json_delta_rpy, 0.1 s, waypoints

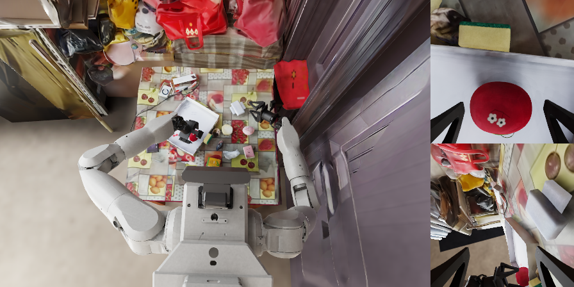R 679 -198 129, 59 77 -26, -26 -13 -96, 73. L 524 135 56, -3 -37 -93, -91 40 -13, 88. Camera 21 -1 1416, 32 1 -95, 2 -100 0

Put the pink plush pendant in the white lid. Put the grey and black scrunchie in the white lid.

{"right": {"position": {"x": 0.7, "y": -1.3, "z": 0.9}, "rotation": {"roll": -0.1, "pitch": 0.0, "yaw": 0.5}, "grip": 0.82}, "left": {"position": {"x": 1.4, "y": 4.6, "z": 43.7}, "rotation": {"roll": 0.3, "pitch": -0.9, "yaw": 0.7}, "grip": 1.00}}
